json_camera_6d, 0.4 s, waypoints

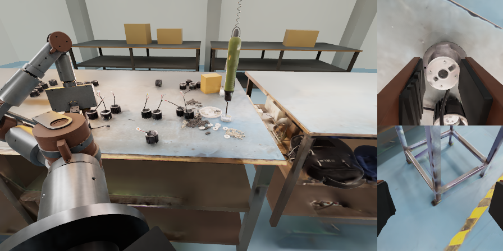R 758 684 376, 58 29 76, 66 39 -65, 72. L -417 -7 701, 7 93 36, -92 20 -33, 25. Base. Head 49 31. Camera 437, 0 -86 -51
{"right": {"position": [0.758, 0.684, 0.376], "rotation": [0.486, -0.873, -0.031, 0.657, 0.388, -0.646], "gripper": 0.072}, "left": {"position": [-0.417, -0.007, 0.701], "rotation": [0.375, 0.309, -0.874, -0.924, 0.197, -0.327], "gripper": 0.025}, "base": [0.000, 0.000, 0.000], "head": [0.849, 0.549]}

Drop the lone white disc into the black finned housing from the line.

{"right": {"position": [0.758, 0.684, 0.376], "rotation": [0.486, -0.874, -0.032, 0.657, 0.389, -0.646], "gripper": 0.072}, "left": {"position": [-0.417, 0.008, 0.709], "rotation": [0.376, 0.305, -0.875, -0.924, 0.193, -0.330], "gripper": 0.021}, "base": [0.000, 0.000, 0.000], "head": [0.849, 0.549]}
